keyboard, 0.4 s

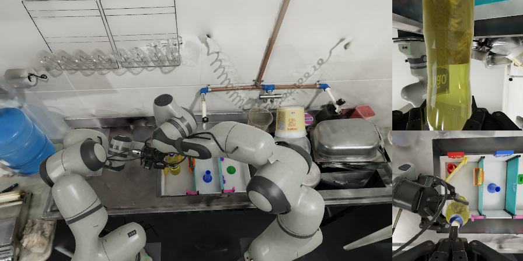R -121 982 564, 0 100 0, 100 0 5, 0. L -111 1096 560, 96 -1 -29, 29 0 96, 59. Camera 1250, 0 83 56, 100 0 0

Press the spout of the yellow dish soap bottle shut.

R> d6 r29 i4 L> a34 r7 w33 q2 x40
